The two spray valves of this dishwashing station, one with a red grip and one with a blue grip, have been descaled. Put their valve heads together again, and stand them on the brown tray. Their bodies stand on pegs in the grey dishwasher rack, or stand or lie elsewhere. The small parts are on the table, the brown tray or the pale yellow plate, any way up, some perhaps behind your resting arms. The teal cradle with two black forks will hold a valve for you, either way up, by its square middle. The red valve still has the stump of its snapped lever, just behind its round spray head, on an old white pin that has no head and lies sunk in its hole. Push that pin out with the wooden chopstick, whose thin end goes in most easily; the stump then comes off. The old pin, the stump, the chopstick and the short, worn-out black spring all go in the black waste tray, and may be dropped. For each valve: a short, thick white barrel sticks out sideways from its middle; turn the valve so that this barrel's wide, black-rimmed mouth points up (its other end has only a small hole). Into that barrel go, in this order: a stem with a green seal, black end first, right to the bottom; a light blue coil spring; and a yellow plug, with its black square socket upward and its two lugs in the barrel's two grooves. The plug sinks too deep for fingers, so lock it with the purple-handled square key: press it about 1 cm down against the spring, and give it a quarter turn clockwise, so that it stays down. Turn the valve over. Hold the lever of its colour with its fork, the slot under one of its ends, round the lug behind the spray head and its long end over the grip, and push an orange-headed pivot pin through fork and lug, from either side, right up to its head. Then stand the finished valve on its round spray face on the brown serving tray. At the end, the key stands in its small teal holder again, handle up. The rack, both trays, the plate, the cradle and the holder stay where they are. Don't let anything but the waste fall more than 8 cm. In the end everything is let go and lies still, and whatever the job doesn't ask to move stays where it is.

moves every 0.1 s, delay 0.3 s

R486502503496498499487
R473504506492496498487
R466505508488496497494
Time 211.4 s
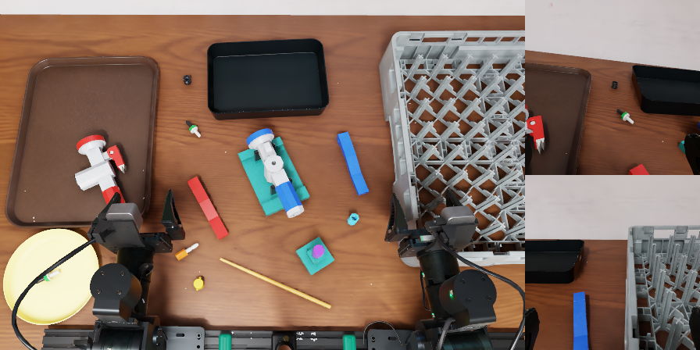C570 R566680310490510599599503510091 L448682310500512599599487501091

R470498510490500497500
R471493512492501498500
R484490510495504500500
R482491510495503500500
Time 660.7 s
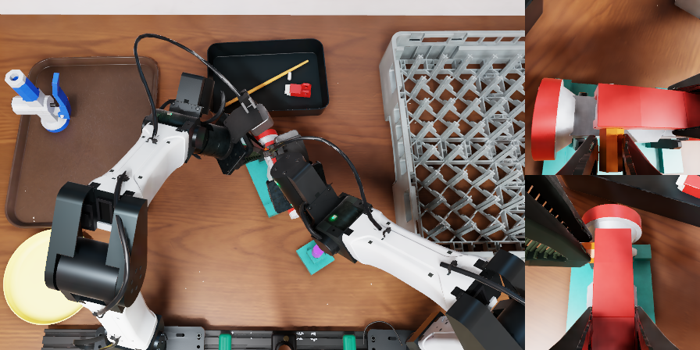C570 R508701329472570565592500539035 L500700337572568511538474411016

hold
L500499498
L500499498
L500499498
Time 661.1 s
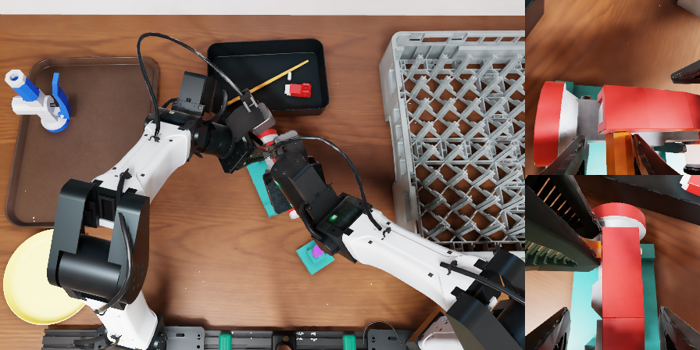C570 R507701329471570565592501540053 L500701337572569511538474411026

R504495493 L495491498501501499500
R506488487 L490483498503500499500
R511473480 L480470497503500499500
R513462475 L471457498504500499500
R509472483 L467466514506496501500
R502482495 L469481529507492503500
R500495501 L469498532503489506500
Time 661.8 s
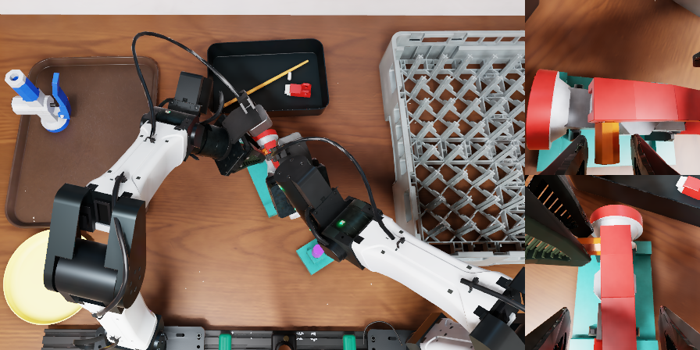C570 R509695324471571564591501541053 L497699335571570509540471413026

L476504522500491506500
L473511524499489507520
L470513528498487507520
L464513536499484508510
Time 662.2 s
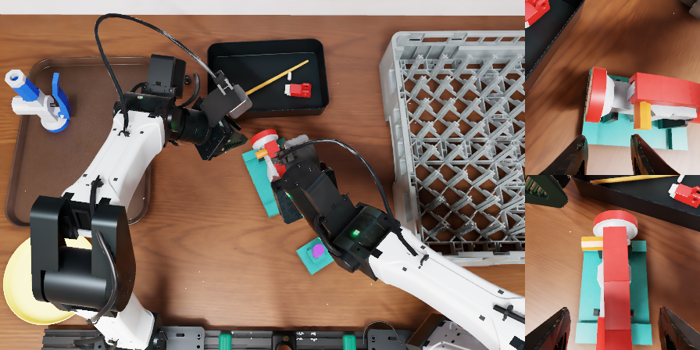C570 R510689322470569565591501541053 L488692343568571519548478415026

L470511528499487507500
L470511527499486508500
L468511530499485508500
L462513536499483509500
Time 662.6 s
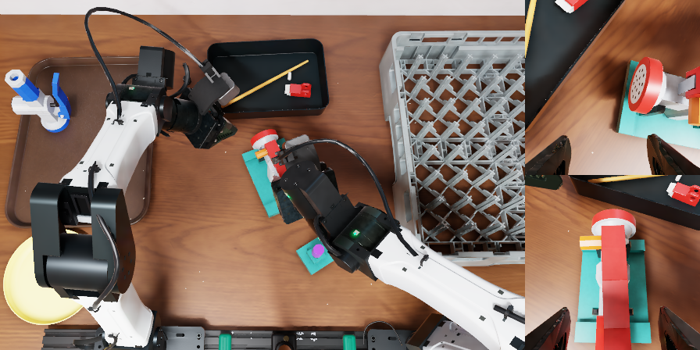C570 R511689322471570566592501540053 L482695350561575525557480420045

L468511527499486507500
L468512526499486507500
L467511529499485508500
L461513535499483509500
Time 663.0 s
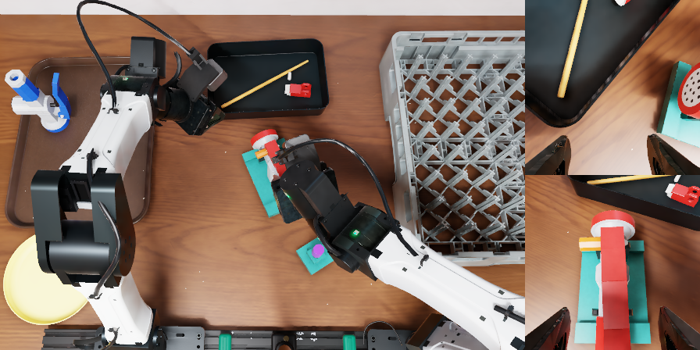C570 R511689322471569566592501539053 L474698359553579532568484428046

L467512525499486507500
L466512525499486508500
L465512528499485508500
L463513533499484509500
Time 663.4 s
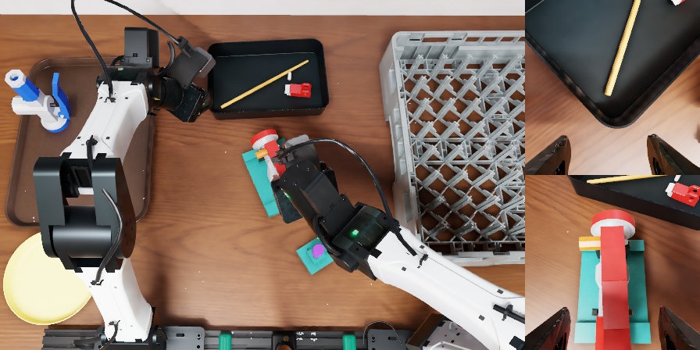C570 R511689322471570566592501539053 L466702369542582539578489439046

L467513524498486507500
L472514520498488507500
L476513518499489506500
L478513518499490505500
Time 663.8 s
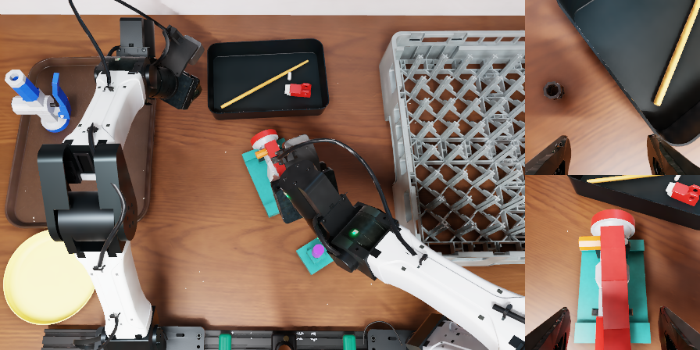C570 R511689322471570566592501539053 L460705376533584543585494447046

L479513515499491505500
L481509512499493504500
L485508509499494503500
L488508508500496503500
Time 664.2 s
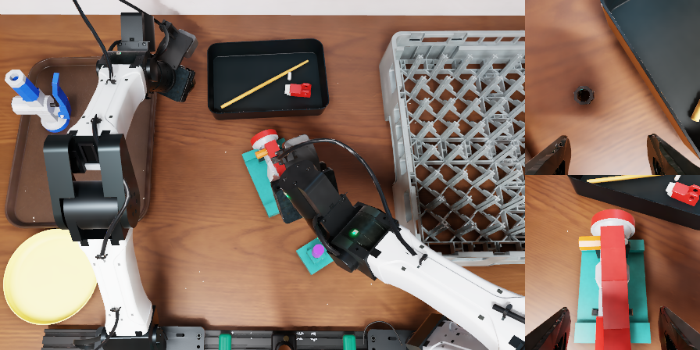C570 R511689322471570566592501539053 L456708382525586545589498455046

L490511506499497502500
L492512506499497502500
L494512506499498502500
L494510506499498502500
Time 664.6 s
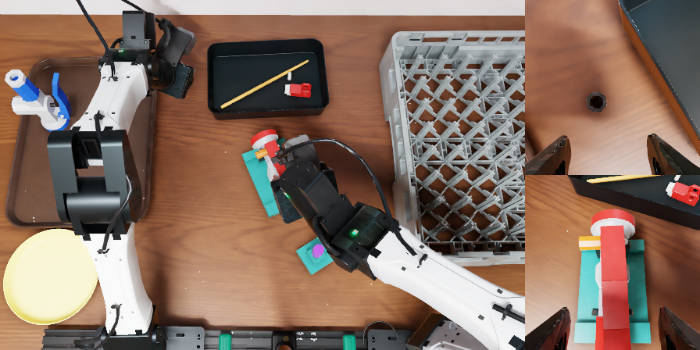C570 R511689322471570566592501539053 L455710384523586546590499457046

L494506505
L493504504500498502500
L493503503
L493504502
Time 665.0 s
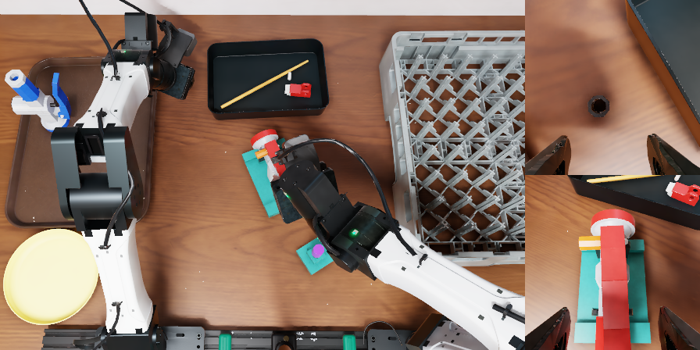C570 R511689322471570566592501539053 L455712385523586545590499457046

L493504501499498502500
L494504501
L496503501
L498502500
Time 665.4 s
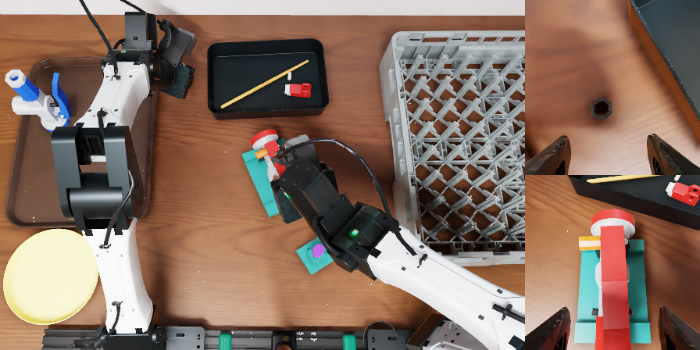C570 R511689322471570566592501539053 L455712386522586546591499458046

hold
hold
hold
L501506502
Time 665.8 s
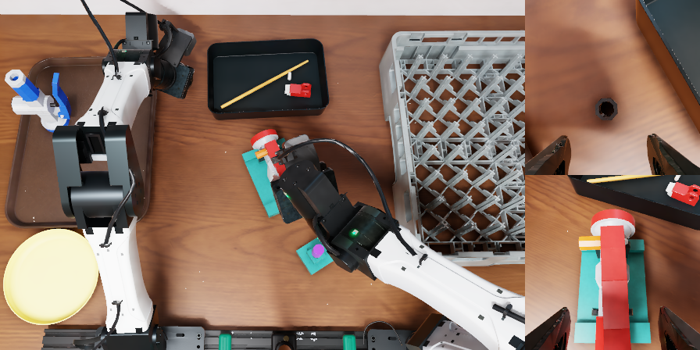C570 R511689322471570566592501539053 L454713386520587546591500459046

L503512505
L503511504
L503511505
L503507507
L504506508
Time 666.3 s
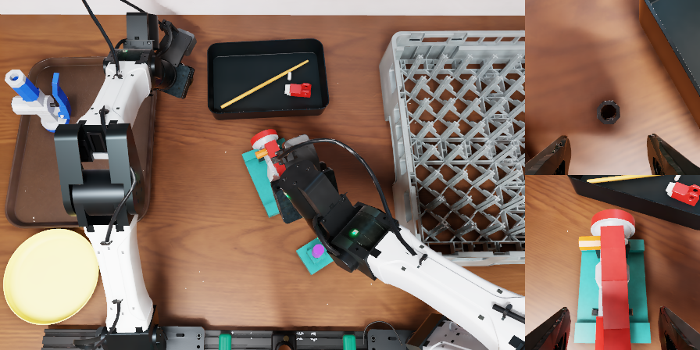C570 R511689322471570566592501539053 L454715387520587545591500459046

L503505506
L503505505
L504505506501500500500
L504505507
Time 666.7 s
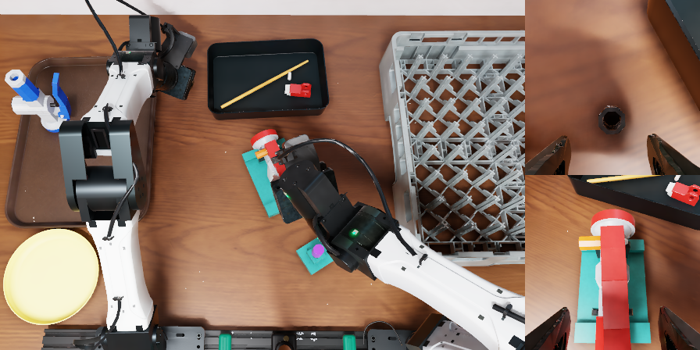C570 R511689322471570566592501539053 L454719388520587544591500459046

L505506506
L505505505
L505502504
L505500503
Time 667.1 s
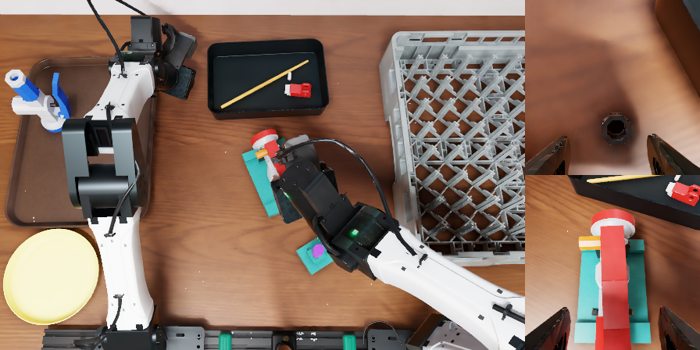C570 R511689322471570566592501539053 L453721390520587544592500460046

L505498503
L505498503
L505498502
L505499502
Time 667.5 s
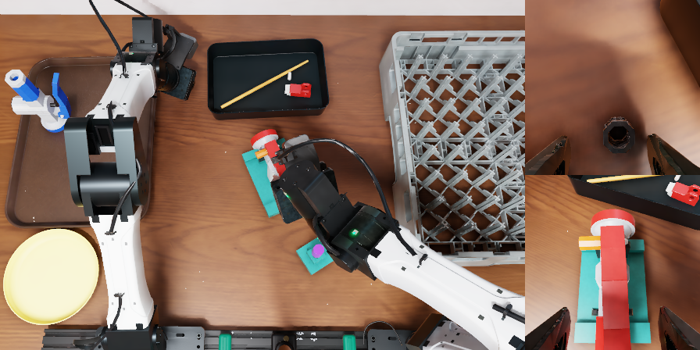C570 R511689322471570566592501539053 L453722390519588544592500460046

L504500501
L503500500
hold
hold
hold
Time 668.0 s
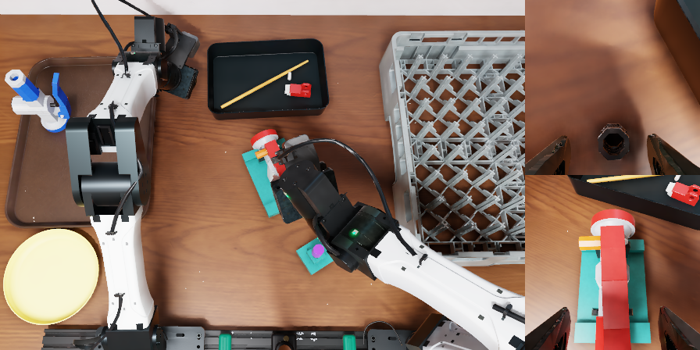C570 R511689322471570566592501539053 L455722391520587545592500460046

L500501499500499500494
L500501499500499500494
L500501498499500500488
L500502497499500500488
L500502498499500500488
L500502498499500500488
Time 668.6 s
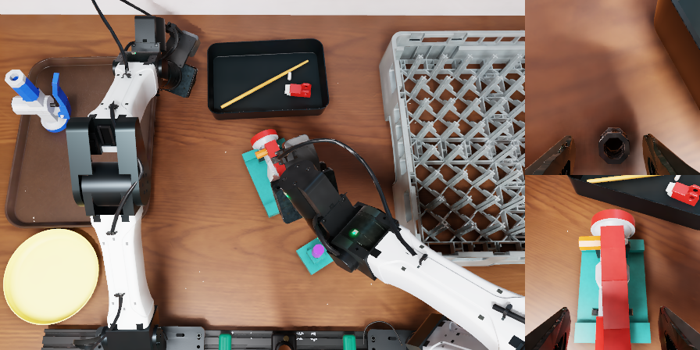C570 R511689322471570566592501539053 L455721391520587546592500460038

L500502498499500500488
L500502498499500500489
L500501498499500500490
L500502498499500500494
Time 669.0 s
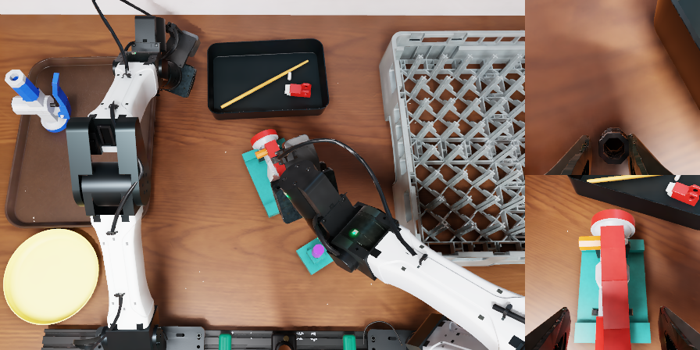C570 R511689322471570566592501539053 L455721391520587546592500460018

L500502498499500500494
L500501498499500500494
L500501498499500500504
L500501498
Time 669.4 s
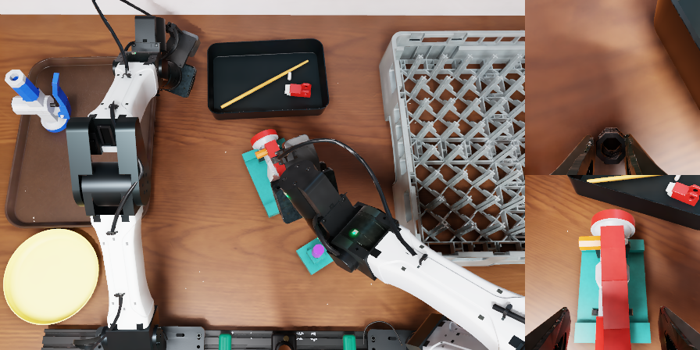C570 R511689322471570566592501540053 L455721391520587546592500460017

hold
L500501498
hold
L500482502501500500500
L501463505502500500500
L512443503503500500500
L522424505506499500500
L520427512510499500500
L524428513513499500500
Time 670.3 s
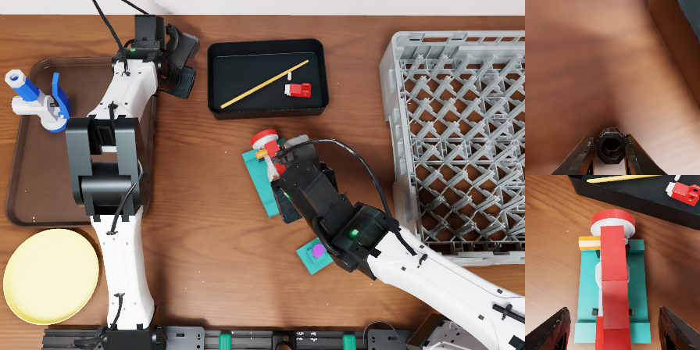C570 R511689322471570566592501540053 L455721387519591538592497460017

L525439507510498500500
L528447499506496501500
L521453504507497500500
L525460504508497500500
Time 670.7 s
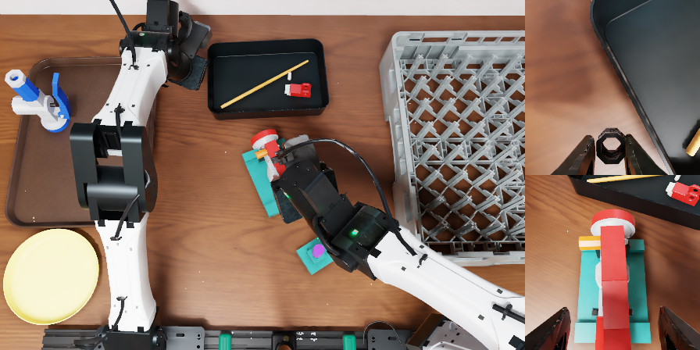C570 R511689322471570566592501540053 L464708385519591537592497460017

L528467503507496500500
L530472499506496501500
L527474499506497500500
L519481502506497499500
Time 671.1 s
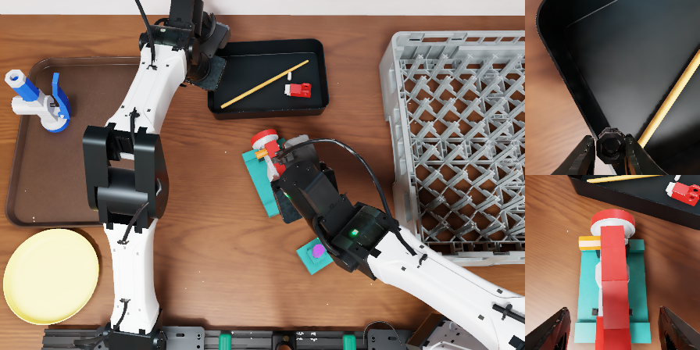C570 R511689322471570566592501540053 L473706383517592535592498461017

L509488503506496499500
L504492504506496500500
L503494503505497500500
L504491505506498499500
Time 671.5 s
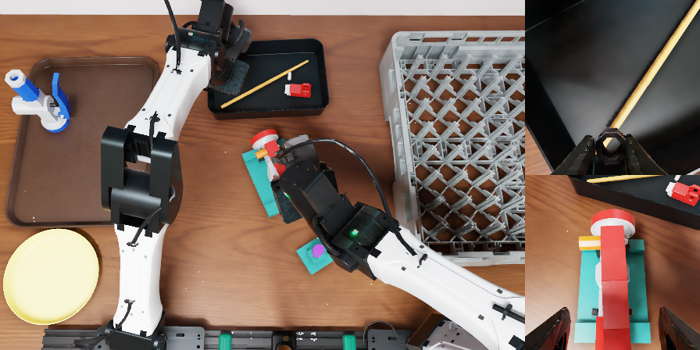C570 R511689322471570566592501540053 L483707380517592535592498461017

L505490505506499499500
L504490504505499499500
L504490505505499499500
L505491506506499499500
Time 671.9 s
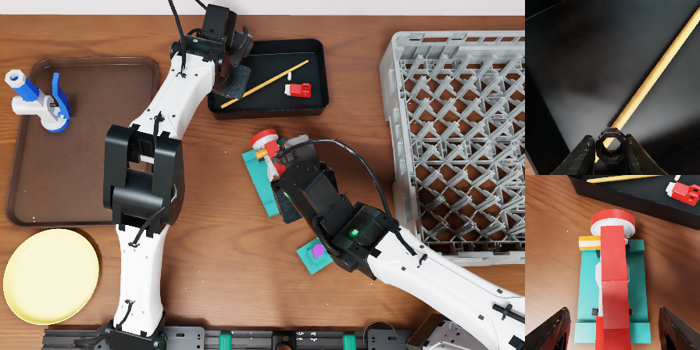C570 R511689322471570566592501540053 L483710380515592535593499463017

L504493505505499499500
L503492504504499500500
L501489505505499500500
L501488506505499500500
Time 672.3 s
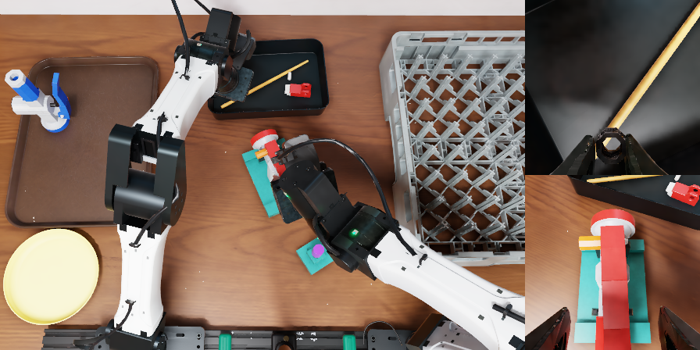C570 R511689322471570566592501540053 L485712379515592535593499463017

L500488506505499499500
L500487506505499499500
L500487506505500499500
L500487504504500499500
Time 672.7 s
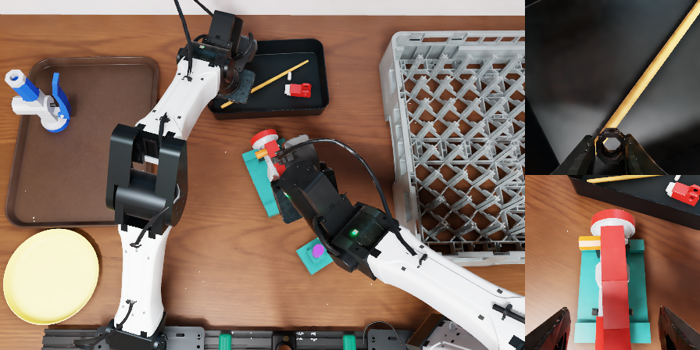C570 R511689322471570566592501540053 L485712379515592536593499464017

L500487503503500499500
L500488503
L500492503
L500496502
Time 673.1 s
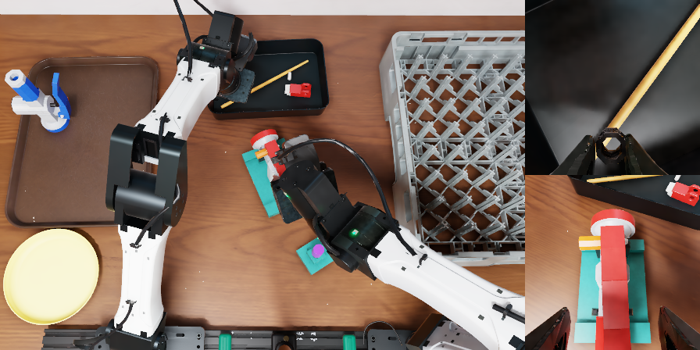C570 R511689322471570566592501540053 L485711380515591538593499464017

L500498502
L500499502
L500499501
L500499501
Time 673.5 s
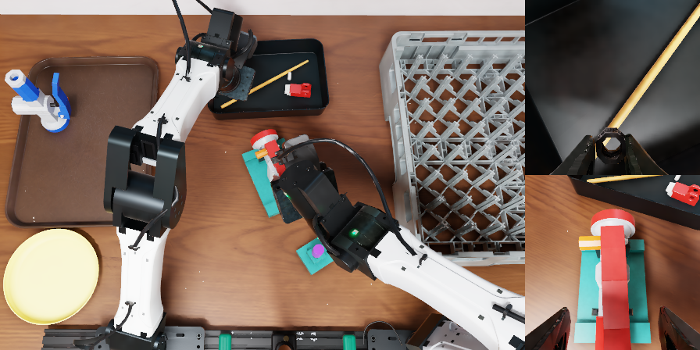C570 R511689322471570566592501540053 L485710380515591539593499464017

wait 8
R515502500499504499500 L500499501500500500518
R531505500498508498500 L500499501500500500518
R531504500498508498500 L501499501501500500511
R539498501499511499500
R543493502500513500500
R549491503500515501500
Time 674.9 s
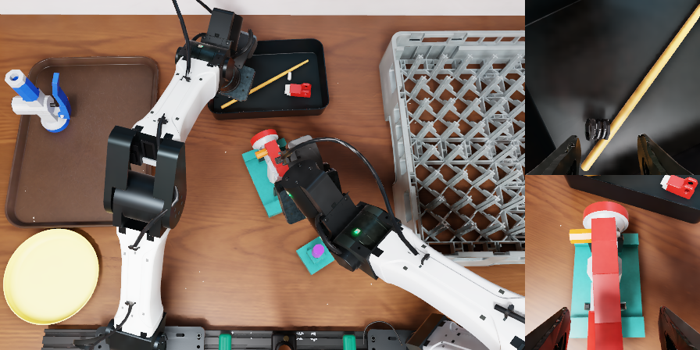C570 R514690321474572565593500537053 L485710380516591539593499464034

R548486506502515501500 L498497498
R547484507502515501500 L497495496499500501500
R546482507502515501500 L496493495
R533485506503512501500 L496495495
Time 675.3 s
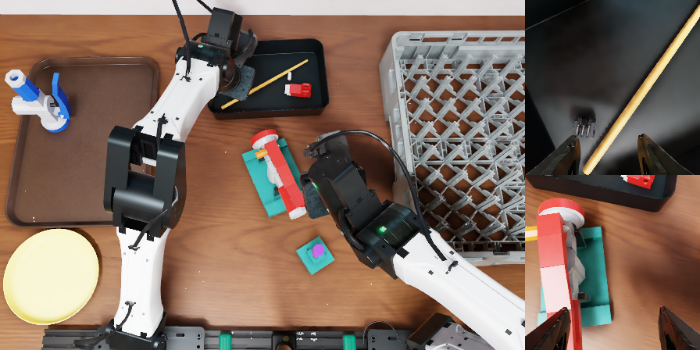C570 R526688323482573566596500526053 L485709381516591539593500464034

R532484506503511502500 L500484495500500500500
R538483506503512501500 L503473492501499500500
R544480507503514501500 L506463493503498499500
R543478507504513501500 L510465484503493499538
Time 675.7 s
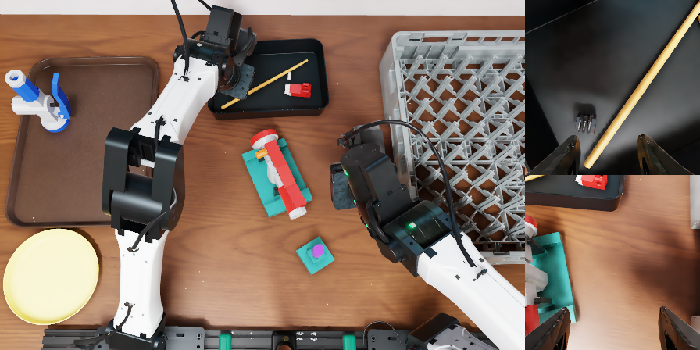C570 R539685325492573567599500513053 L485707380516591539593500464034

R542478507504513501500 L515474473502489499538
R543479506503513501500 L516487460498486500517
R529483504503508500500 L509503468496488501500
R529483504503508500500 L506508469496485501500
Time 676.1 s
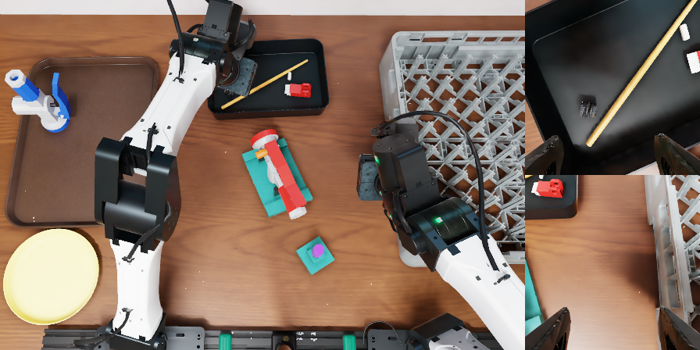C570 R554681327503573568600500496053 L487694376515588544595500468072

R533483504502509500500 L506508465496483501500
R542481505503512500500 L507503460497481501500
R529483504503508500500 L507500470498485501500
R515489502502503499500 L507502470499484501500
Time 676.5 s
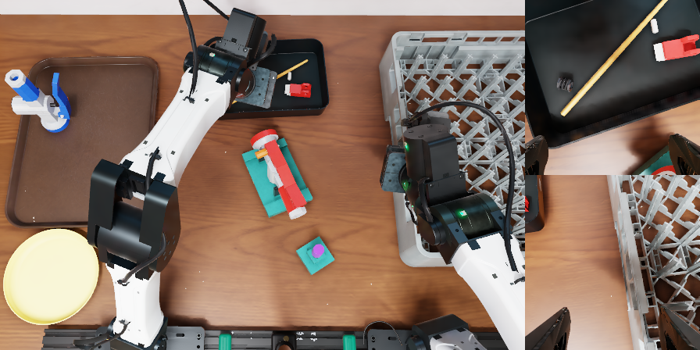C570 R565679328511574567599500484053 L492691365510589544598500479072

R505492501 L507508465498482502500
R504494500 L508510458498480503500
R504494500 L507508466498484502500
R504494500 L505507468500482502500
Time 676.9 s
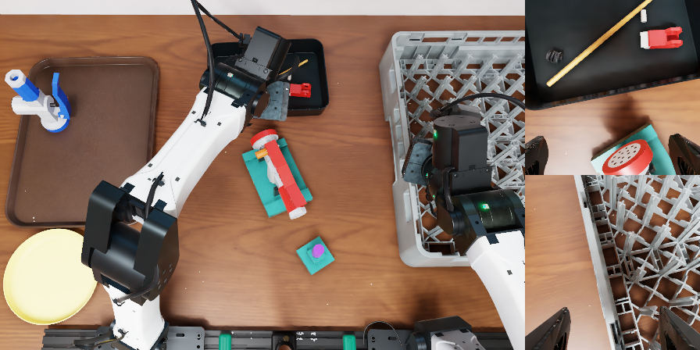C570 R571676329515573567597500478053 L498687356505588548600499491072

R503494500 L505509465501480502500
R502495500 L506511460501478503500
R501496500 L505510468501483503500
R500497500 L503511470501482502500
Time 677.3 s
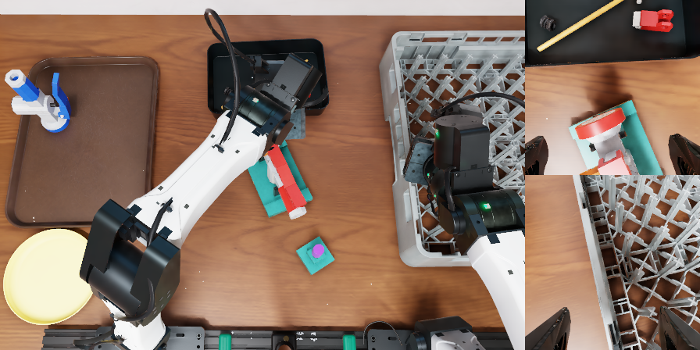C570 R572676329516573567597499478053 L503686345499587549600499505072

L502514467502480502500
L503515464502480502500
L502514471502484502500
L496518480501485502500
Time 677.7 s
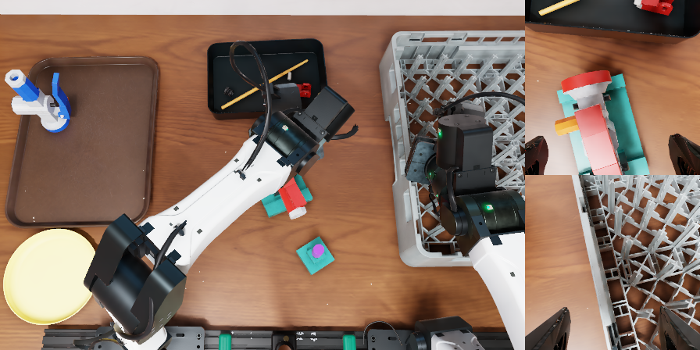C570 R572675329516572567597499478053 L509685336493586550599498517072

L492523485499486503500
L491526486498488504500
L493526488498491504500
L490528492497494505500
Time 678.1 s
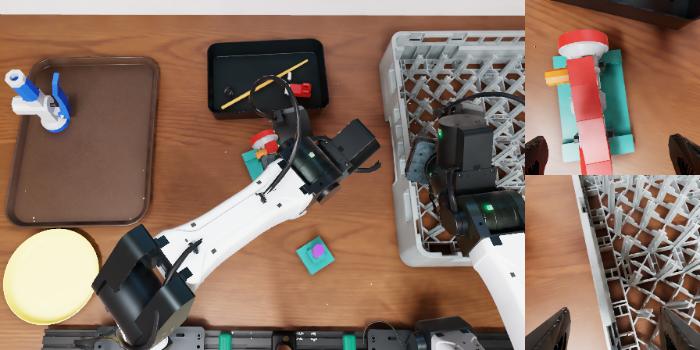C570 R572675329516572567597499478053 L513687327488585551595494532072

L487528497496496507500
L487528500496497507500
L489527501496498506500
L487530502495498507500
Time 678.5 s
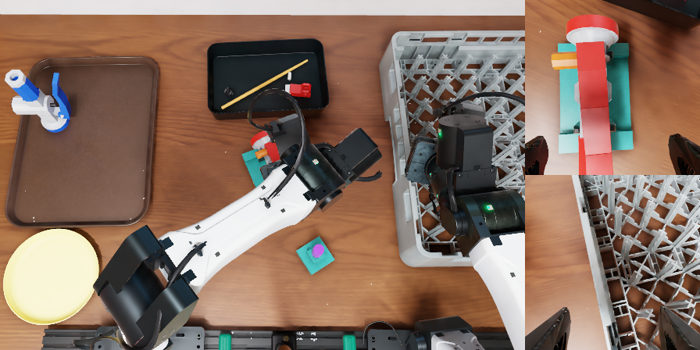C570 R572675329516572567597499478053 L513689325487586550593493537072

L486531503495498507500
L487530501495499507500
L488528499494499507500
L489526498494500507500
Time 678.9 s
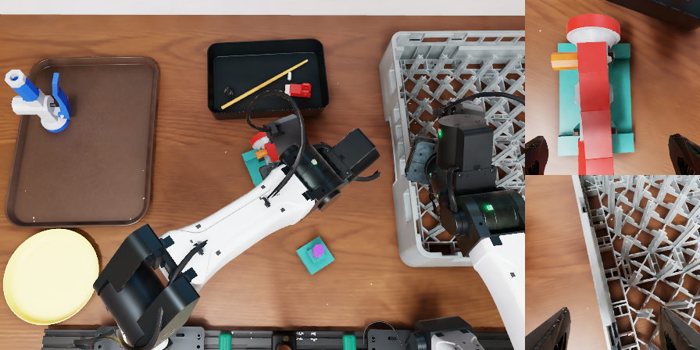C570 R572675329516572567597499478053 L512690326487585550592492538072

L490525498494500507500
L491525497494500507500
L491525497494500507500
L492520497495500506500
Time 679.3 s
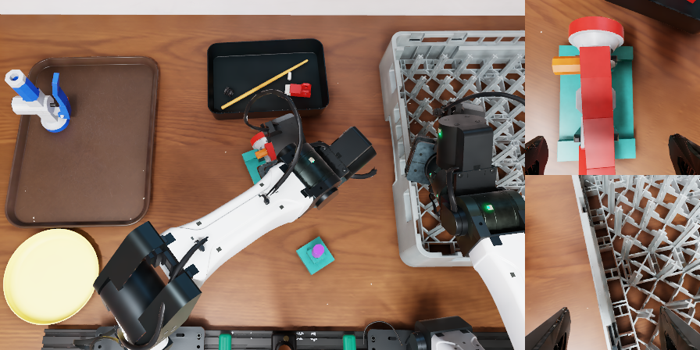C570 R572675329516572567597499478053 L511691327486585550592492539072

L494511498497500504500
L497504498
L498502498
L498501499
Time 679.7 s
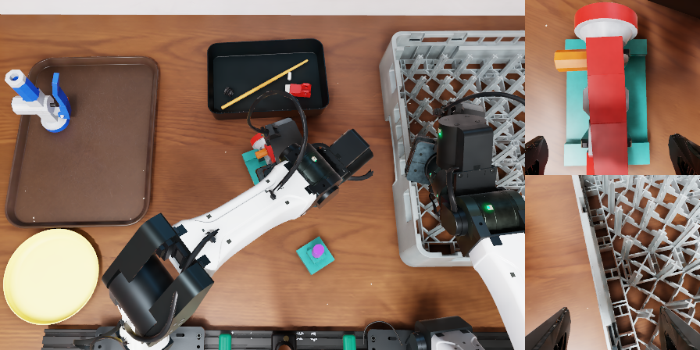C570 R572675329516572567597499478053 L510696326482587546592498539072

hold
hold
L498507504
L497513507
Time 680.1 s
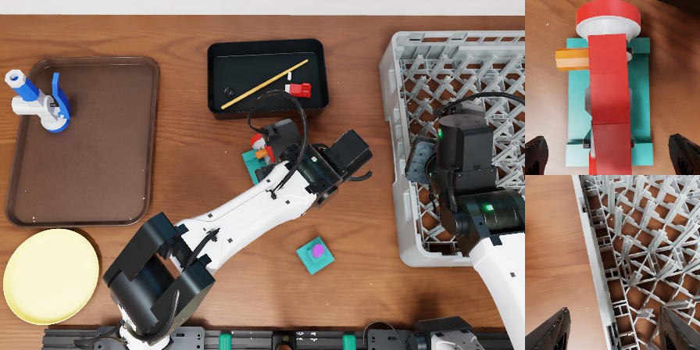C570 R572675329516572567597499478053 L509697326481587546592499539072

L494519509
L495519510
L496517510
L498514508
L499512507
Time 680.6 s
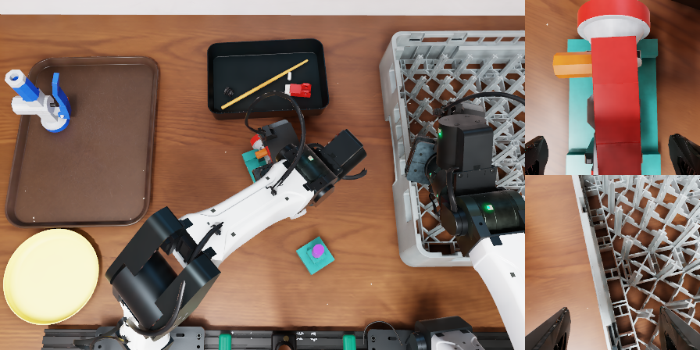C570 R572675329516572567597499478053 L508702328480587545592500540072

L500507504
L501506504
L501506505
L501508505
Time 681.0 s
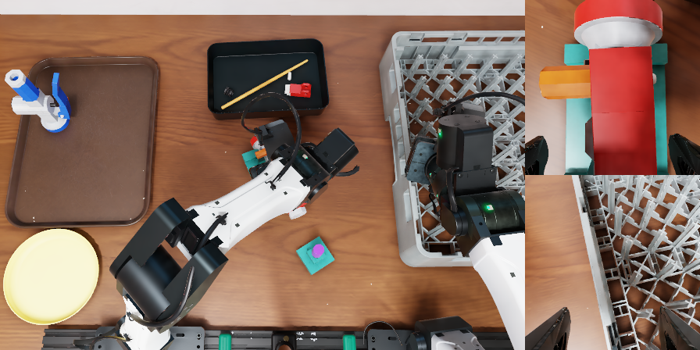C570 R572675329516572567597499478053 L506706330480587545592501540072

L500509505
L500508505
L501505504
L501502502
